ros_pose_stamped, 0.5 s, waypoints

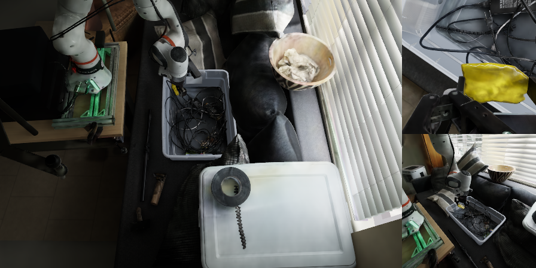R 392 -20 -69, -9 19 -98, 48 -85 -21, 75. Camera 472 -909 1149, 2 45 -89, 100 -6 0
pose: {position: {x: 0.3915, y: -0.0197, z: -0.0689}, orientation: {x: -0.962, y: -0.253, z: 0.021, w: 0.105}}
gripper: {position: 0.0748}

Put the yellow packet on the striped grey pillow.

pose: {position: {x: 0.4469, y: 0.1881, z: -0.0575}, orientation: {x: -0.903, y: -0.424, z: -0.021, w: 0.068}}
gripper: {position: 0.0602}
